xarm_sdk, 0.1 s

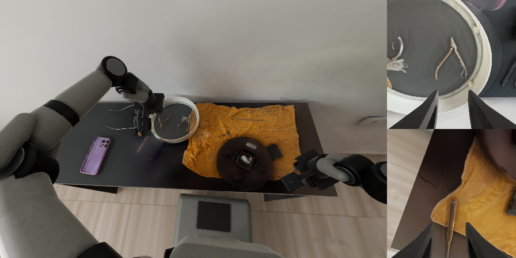R 291 -265 55, -1 0 -100, 87 49 -1, 34. L 492 265 92, 13 -1 -99, -1 100 -2, 31. Base. Camera 158 42 631, 44 11 -89, 10 -99 -7
right.set_servo_cartesian([291.1, -265.4, 54.9, -179.4, -0.3, 119.2])
right.set_gripper_position(321)
left.set_servo_cartesian([491.6, 264.9, 91.9, -179.1, 7.7, -179.3])
left.set_gripper_position(294)
base.move(0.0, 0.0, 0.0)

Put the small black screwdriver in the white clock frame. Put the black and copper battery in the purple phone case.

right.set_servo_cartesian([291.0, -265.3, 54.9, -179.4, -0.5, 119.2])
left.set_servo_cartesian([466.5, 296.3, 94.3, -179.3, 4.5, -176.4])
left.set_gripper_position(304)
base.move(-0.1, 0.0, 0.0)
